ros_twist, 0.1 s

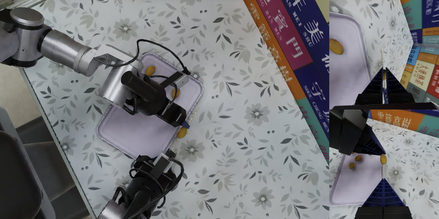R 340 -134 94, 62 36 -69, 49 -87 -1, 2. L 420 -86 95, 40 -59 -71, 36 -61 71, 10. Camera 352 -67 1307, 3 4 -100, 89 -45 1

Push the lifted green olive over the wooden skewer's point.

right_twist: {linear: {x: 0.000, y: 0.000, z: 0.000}, angular: {x: 0.00, y: 0.00, z: 0.00}}
right_gripper: {position: 0.000}
left_twist: {linear: {x: 0.012, y: 0.016, z: 0.006}, angular: {x: 0.00, y: -0.05, z: -0.02}}
left_gripper: {position: 0.023}
